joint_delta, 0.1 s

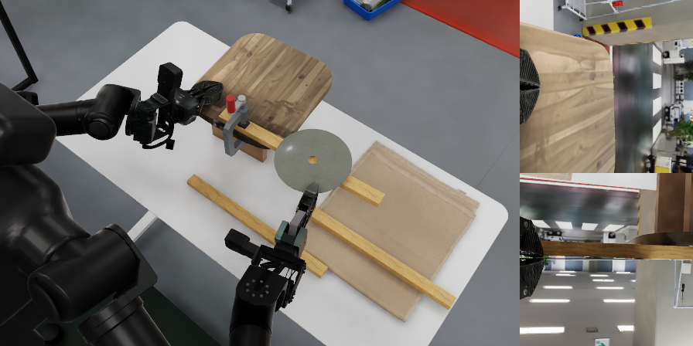R joints 15 -61 22 -114 40 19 -26, 497 -294 222, 96 26 2, -3 3 100, 2. L joints -29 30 -49 -109 54 22 57, 592 80 210, 94 -1 -33, -1 -100 0, 0. Camera -68 -611 1270, 41 35 -84, 64 -77 -1

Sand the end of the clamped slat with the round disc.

R528446454560440433453498 L500501499499503504500500
